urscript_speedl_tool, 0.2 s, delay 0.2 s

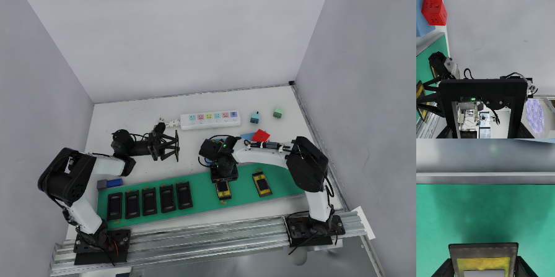R 32 901 382, -9 100 -3, 98 9 16, 55. L -145 752 460, 100 -2 7, -2 -100 4, 57. Camera 967, -2 84 55, 100 3 0

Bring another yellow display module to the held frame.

speedl(in_tool([0.057, -0.017, -0.054, 0.70, 0.05, 0.08]), a=5) # right
rq_move(147) # right
speedl(in_tool([0.000, 0.000, 0.000, 0.00, 0.00, 0.00]), a=5) # left
rq_move(144) # left
